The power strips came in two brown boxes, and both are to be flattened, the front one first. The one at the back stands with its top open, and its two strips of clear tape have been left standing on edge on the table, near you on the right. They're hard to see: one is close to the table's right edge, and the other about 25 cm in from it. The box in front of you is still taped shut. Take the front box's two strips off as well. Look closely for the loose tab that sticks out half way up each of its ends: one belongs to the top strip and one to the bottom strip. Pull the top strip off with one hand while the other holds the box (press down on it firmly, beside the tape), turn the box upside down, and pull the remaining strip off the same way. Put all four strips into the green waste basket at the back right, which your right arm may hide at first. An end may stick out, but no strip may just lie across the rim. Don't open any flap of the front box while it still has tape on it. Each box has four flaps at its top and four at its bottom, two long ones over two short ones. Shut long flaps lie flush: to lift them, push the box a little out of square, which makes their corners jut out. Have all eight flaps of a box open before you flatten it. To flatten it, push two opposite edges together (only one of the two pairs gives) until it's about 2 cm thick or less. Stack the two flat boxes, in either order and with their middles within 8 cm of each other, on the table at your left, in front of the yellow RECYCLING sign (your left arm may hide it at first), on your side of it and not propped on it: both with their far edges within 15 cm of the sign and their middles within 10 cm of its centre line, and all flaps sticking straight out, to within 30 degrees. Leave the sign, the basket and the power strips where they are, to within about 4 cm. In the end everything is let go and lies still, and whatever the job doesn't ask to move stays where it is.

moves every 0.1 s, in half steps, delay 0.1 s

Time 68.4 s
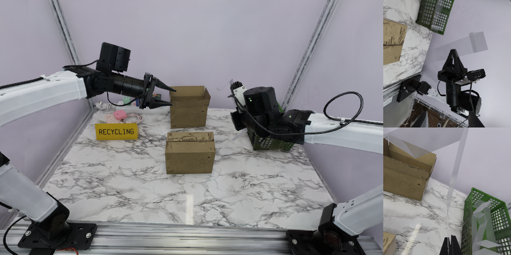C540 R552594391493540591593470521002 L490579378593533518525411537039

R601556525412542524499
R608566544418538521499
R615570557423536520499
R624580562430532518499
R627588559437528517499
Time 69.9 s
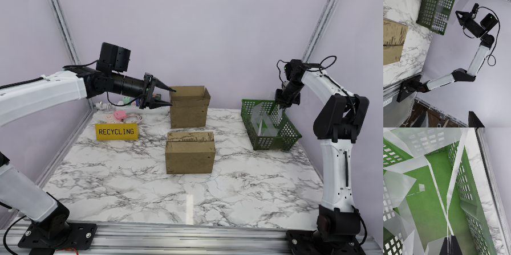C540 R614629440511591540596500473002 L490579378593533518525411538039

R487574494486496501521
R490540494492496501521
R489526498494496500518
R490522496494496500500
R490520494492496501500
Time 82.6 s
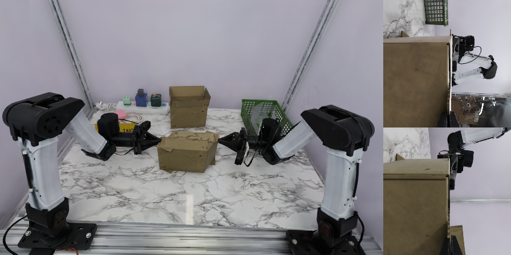C540 R531627382400504502496400505002 L477628378600506506506400502002

R493484505442496502499 L503480503555494498499
R492480506436496502499 L503476500561494498499
R495480506432496501499 L503474497565494499499
R493480507431496503499 L501474493565494499499
R495480509429494502499 L499474489565494499499
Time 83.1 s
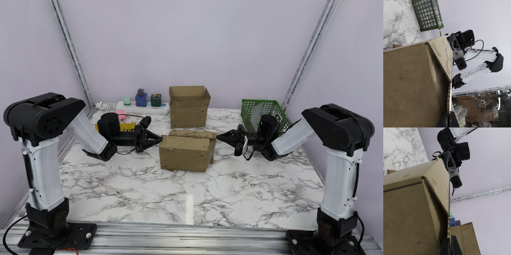C540 R529624384400503501497406534002 L479625378600503507505403475002

R495480509429494502499 L499474486567494500499
R495482509431494500499 L497472482568494499499
R496482510432494501499 L499472477568494499499
R496484510432494501499 L497474476568496499499
R497486513432494501499 L498474475567496500499
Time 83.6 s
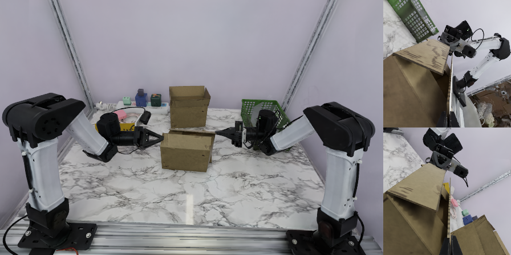C540 R528621387400502499498423564002 L480623377600500508505416446002

R497488516431496503499 L498474475568496501499
R498492517431496500499 L498474472568496501499
R497500519429496499499 L498478469568496501499
R497506521428496497499 L498484469565496502499
R497510524428496497499 L498486469565498502498
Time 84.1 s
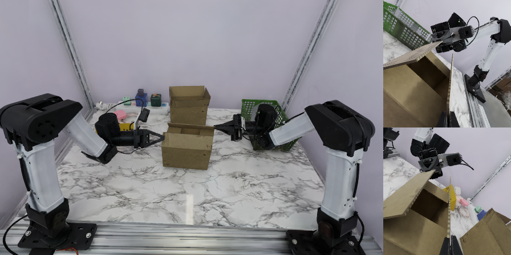C540 R526617390400500498498448585002 L481620374600498509506439421002

R499516526426498496499 L499486467565498502499
R499516526427496495499 L498486466565498502499
R500516524429496496499 L498486463565498502499
R499516526429496496499 L498488463567498503498
R502518525429496496499 L501490463565500504498
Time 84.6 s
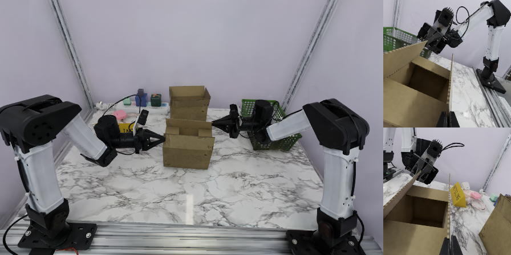C540 R524617394400500498498481598002 L482618371599497509508468406002

R502518525429496496499 L501492463565500504498
R502518525430496494499 L501496463563500505498
R503518524432496496499 L499500462561500503498
R503518524432494496499 L498502463561498503498
R501518523433494497499 L499502462563498505498
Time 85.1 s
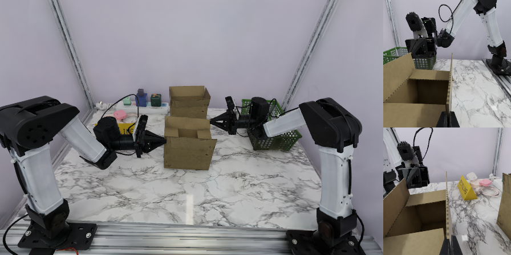C540 R523618398400501497497517599002 L484617368600495508508502400002

R501516517449496497515 L498502469547498504499
R502516510464498498515 L497502476531500504499
R503512505479498500513 L495502482517500502499
R503510505489498501500 L492502482510502501499
R505508507494500500500 L492502482506502502499
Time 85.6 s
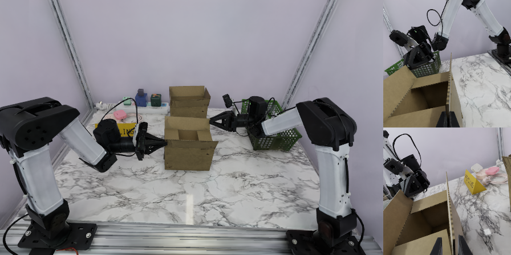C540 R523619399400502495496537593016 L484617366600495509509520402002

R505508507 L492502482
R519506506501498496500 L492500482
R530504505505498491500 L493500486
R539500505508498488500 L497500492
R540494500511496488500
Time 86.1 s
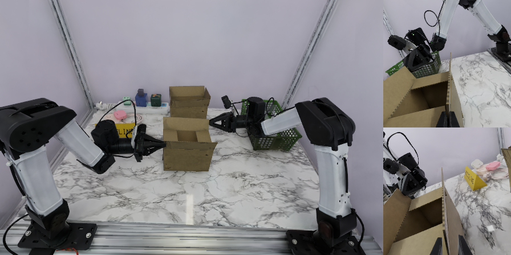C540 R524623400400506494497541591016 L484617364600496509509523403002

R540480498512496492500
R534468492515494495500
R531464490517494496500
R529466488517494496500
R529466488517494496500
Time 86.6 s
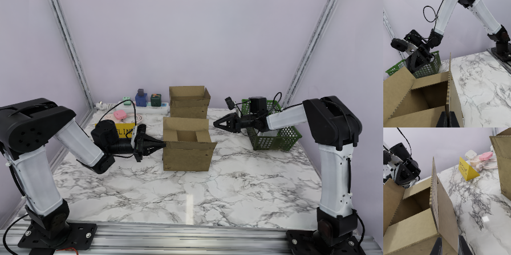C540 R529625401401513495501539592016 L484617364600496509509523403002

R523464489514494499500
R518464489513494501500
R512462489512494505500
R511462491512496505500
R512458492512496505500
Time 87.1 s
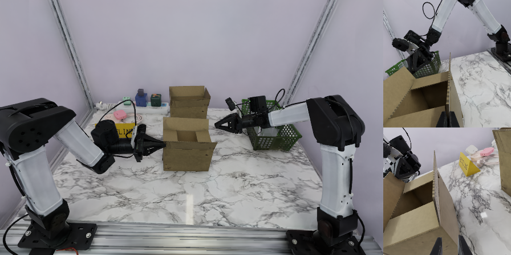C540 R530626400401516494500538592016 L484617364600496508509523403002

R512458492512496505500
R509462492510496506500
R505472494509496505500
R501490496
hold
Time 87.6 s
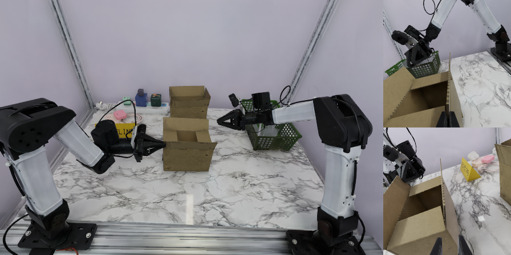C540 R532620400401513493498533594016 L484617364600496508509523403002

R499506501
R499506501
R499506501
R500506503
R500506503
R500506503
R499506501
R499506501
R499506501
R500496476505498486500
R501488448513496474500
R498480424520494462494
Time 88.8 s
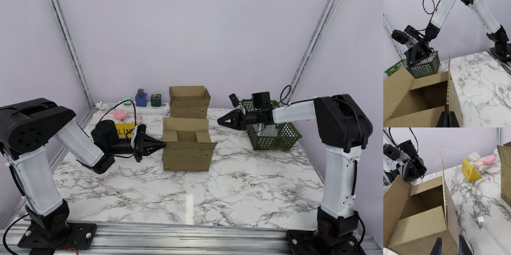C540 R532620399401515493498532595016 L484617364600496508508522403002

R494466404526492456494
R480472408527490454495
R471490421524492455500
R453518445518494455500
R438536461514496457500
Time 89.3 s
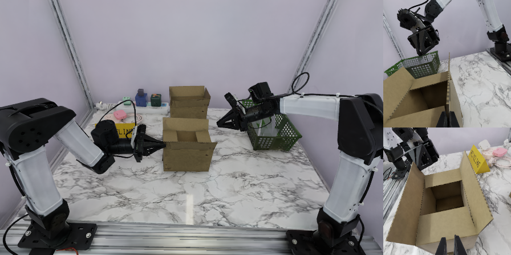C540 R528614384408538490496516599008 L484617364600496508508522403002

R450532478512500465500
R444534491511502470500
R441548501508502470500
R427552505508502470500
R415556502508502470493
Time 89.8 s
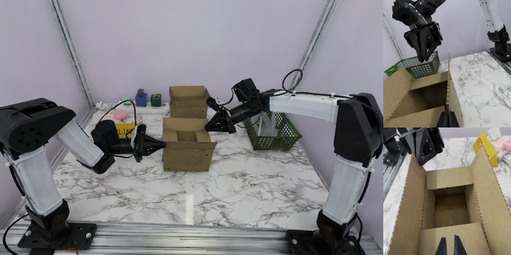C540 R514615382415551491494506600008 L484617364600496508508522403002

R416556498507502468493
R432550501507506471500
R449556503503506476500
R466566502500508479500
R473582503499508483500
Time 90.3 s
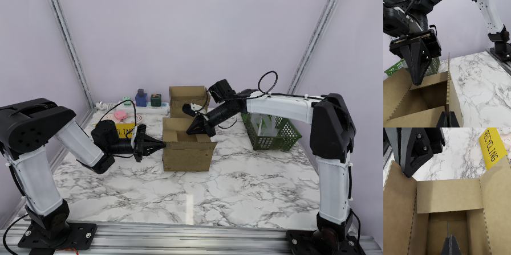C540 R500622381421561492492501600000 L484617364600496508508522403002

R473594503498508487500
R479572503499506492500
R487554499500506494500
R477536499500504494500
R461528495500504494500
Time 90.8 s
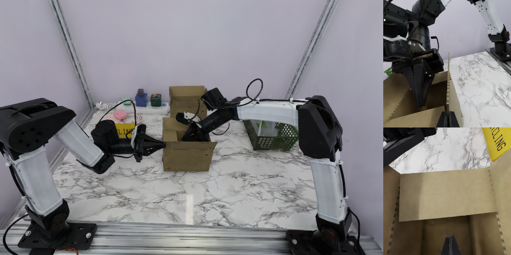C540 R497630381423563494493502600000 L484617364600496508508522403002

R451524494500504494500
R446516495500504494500
R459502498500504494500
R470492503500506494500
R470474498500504500500
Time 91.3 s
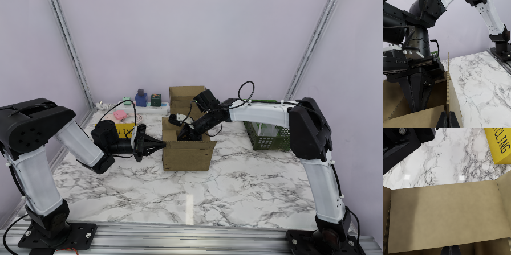C540 R491632382424565494494503600000 L483617364600496508509522403002

R467464492499502507500
R460462488498502511500
R454464486497502513500
R437466487497500519500
R421468486499500523500
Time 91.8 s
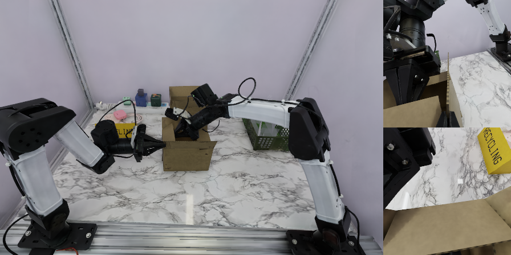C540 R486624382421561496496502600000 L483617364600496508509522403002

R433482489497498519500
R454496489497498513500
R502498494497500513514
R541494496498502514509
R568494496498502517508
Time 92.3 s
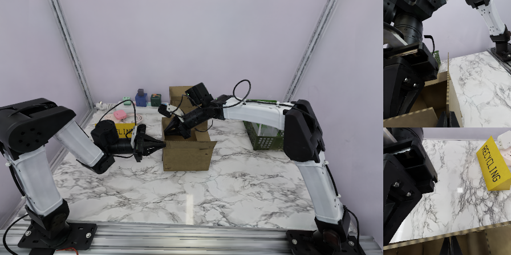C540 R480625380417555494495503600012 L483617364600496508509522403002

R584470499501504523507
R586440512508506531509
R581434511509504532506
R578442502509502529509
R578454499507500528509
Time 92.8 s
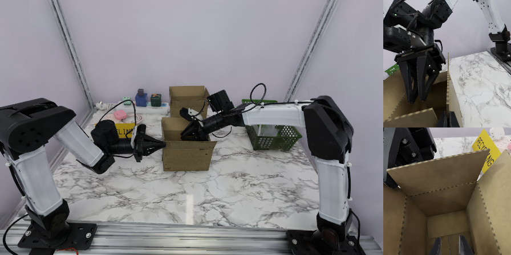C540 R499624382412547498500504600021 L483617364600496508509522403002

R581466496504500525506
R582468495504500525509
R583468493506500524509
R583468493506500524506
R586476493507500525510
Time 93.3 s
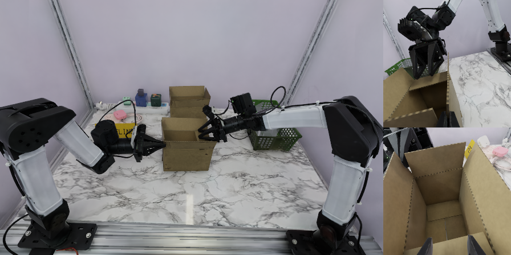C540 R514622383408538501503505600035 L483617364600496508509522403002

R585486492506498527510
R574494488506498524507
R553504488506496521505
R535510485507496519505
R516518482505496518510
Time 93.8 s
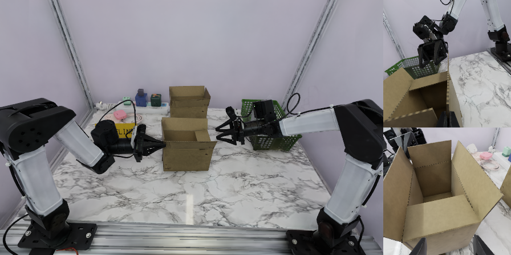C540 R530624385404526505506504600049 L483617364600496508509522403002

R507526483504496514507
R502532489501498511500
R501536493498500509500
R501536493496500507500
R504534493496502504500
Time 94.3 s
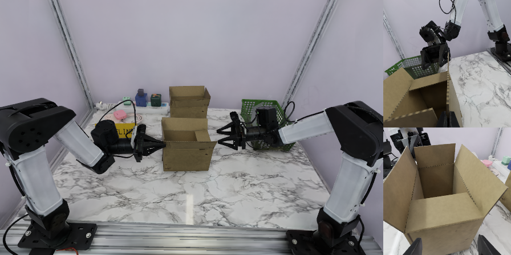C540 R531627384402519504505501600056 L483617364600496508509522403002

R504530493
R504532490495500503500
R504536490495500503500
R504534490493500502500
R504528490492502501500
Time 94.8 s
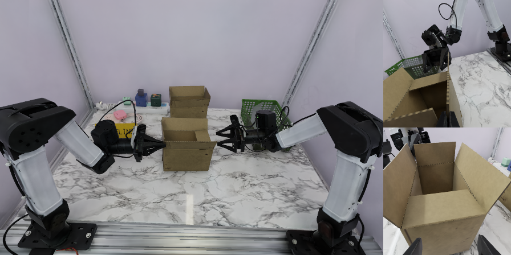C540 R531630384401516505505500600056 L483617364600496508509522403002

R504518490493502499500
R504516490493500499500
R505518491493502499500
R505520491493502499500
R502518491493500499500
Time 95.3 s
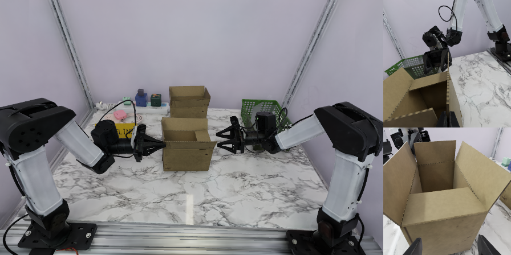C540 R531631383401516505505501600056 L483617364600496508509522403002

R501512496
R500506500
hold
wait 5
L500500500500500500514
L500500500501500499513
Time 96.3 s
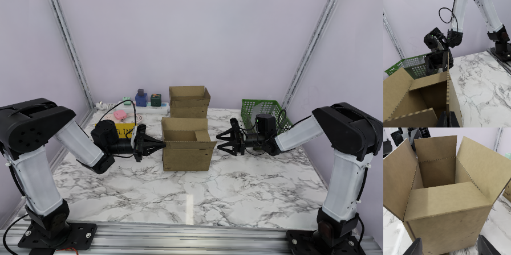C540 R531632382401516504505503600056 L483617364600496508509522403002

L500500500500500500511
hold
hold
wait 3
R493500502 L482480500
R486500501 L463456499
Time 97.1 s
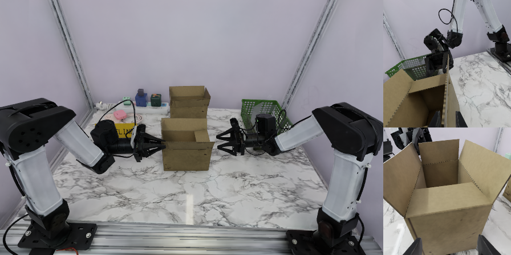C540 R531632382401516504505503600056 L483617363600496508509523403014

R485500502 L456444496
R478496507 L468448512492498515500
R469492508 L490474529479498532500
R462490509 L509486548472496547500
R461488514506504500500 L511490557469492556500
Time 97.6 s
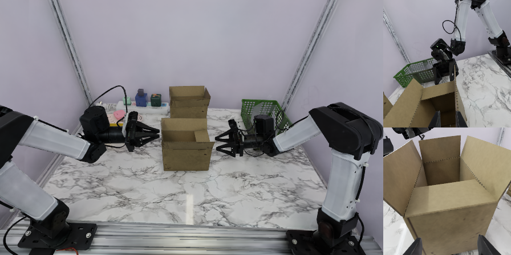C540 R529634382401517502503506600056 L479602367600500509508527404014

R473488516506506500500 L512514556463490563495
R483488517506506500500 L513524554459488568495
R488488516506506500500 L521534545460488569495
R490488515506506500500 L528552538462490570500
R490490515506506500500 L542592519462492568500
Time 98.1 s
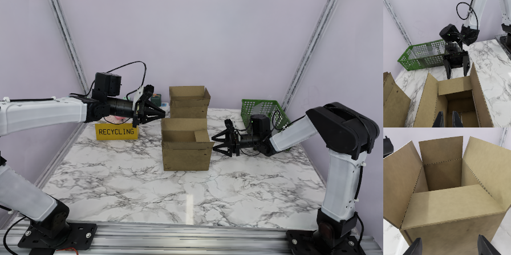C540 R526634382401517502503505600056 L484595378596525513509519402006

R491490513504506501500 L546616506463492563500
R491490510504504501500 L537606501472492553500
R493492507 L540590506479492545500
R496496504 L545576513485492541500
L553570515488492538500
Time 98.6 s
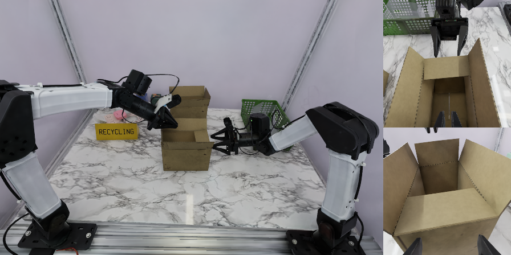C540 R525632384402517505505503600056 L494611380581558508508503400005

L558580513488492535494
L552588511486492533495
L538574512490492526500
L532574512494492519500
L526576510496494510500
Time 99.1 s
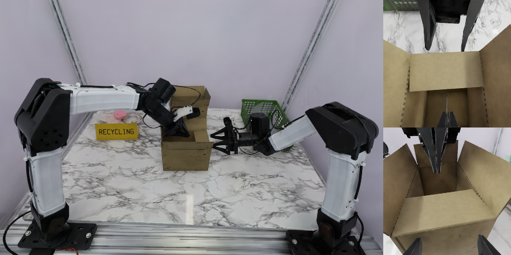C540 R525632384401516505506503600056 L504626381569572505509498400000

L520554510
L516540509
L524528506
L541520505
L551518503
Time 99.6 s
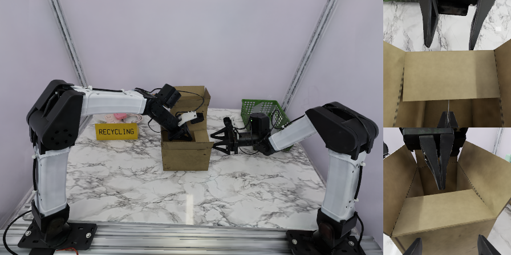C540 R525632384401516505506503600056 L507631382568573506511498401000

L558508506
L546490509
L540474506
L543456503504502490500
L547446499505504483500
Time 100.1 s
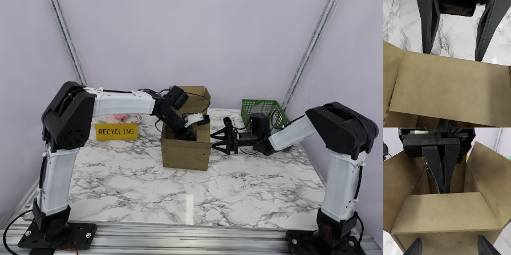C540 R525632384401516505506503600056 L511632384565575507513497401000

L556444497504506477500
L561444495504506474500
L568442499504506471500
L571444498504506471500
L558458501503506476500
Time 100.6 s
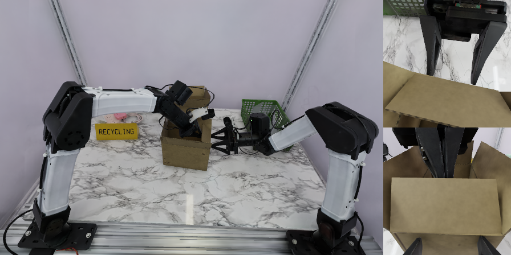C540 R525632384401516505506503600056 L519624384572569509513499401000

L543474500500506482500
L514462499499504501514
L494442498497504519510
L490440496497504519508
L469448486498504530507
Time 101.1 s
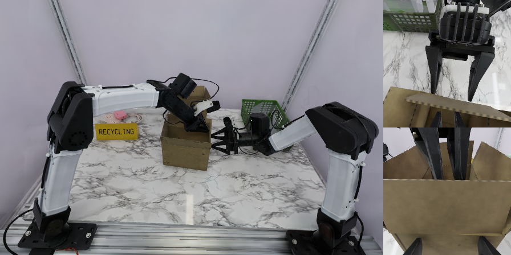C540 R525632384401516505505503600056 L522611386574567510513500401010

L450480472491504543508
L437500460488502553514
L432512448488504556509
L423534430487504560515
L426542427488504556510
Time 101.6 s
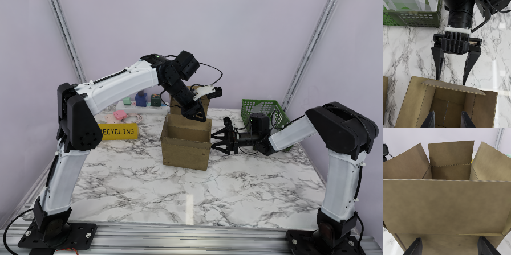C540 R525632384401516505505503600056 L514603381559581508513501401029

L432542435490502550506
L451532456494502537500
L455520466496502529510
L460510473497502524510
L464504471500502521507
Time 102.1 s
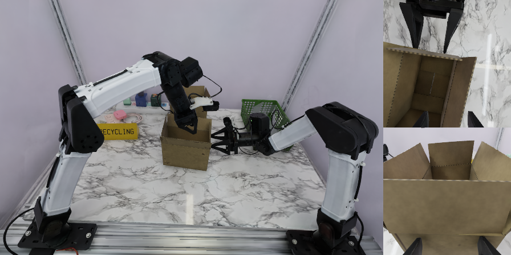C540 R525632384401516505505503600056 L506609372540592504512499401044

L470500471500502518500
L473496473500504516500
L474494475501502514500
L473490476501502514500
L475488477502502513500
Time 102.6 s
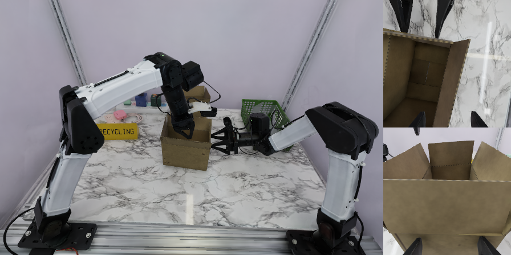C540 R525632384401516505505503600056 L503611369531595502512498401044

L479486479502502510500
L484484485502502507500
L487482488
L490482491
L491482492
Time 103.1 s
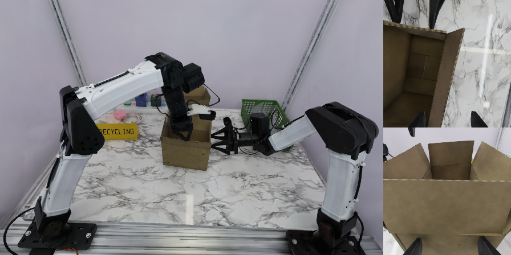C540 R525632384401516505505503600056 L501611367527596501511498401044

L493484493
L495484493
L497486495
L497488497
L497492497
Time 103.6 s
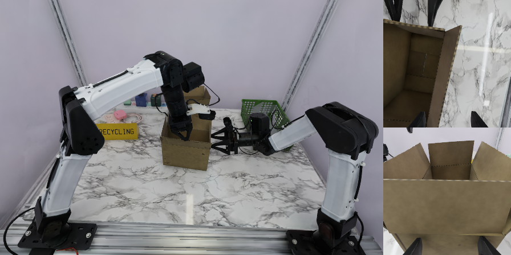C540 R525632384401516505505503600056 L500610366526596502511499401044

L499494501
L499500501
hold
L501504501
L501504501
L501504501
L501504501
L501504501
L501504501
L501504501
R526490486501514501489 L498508509500514497500
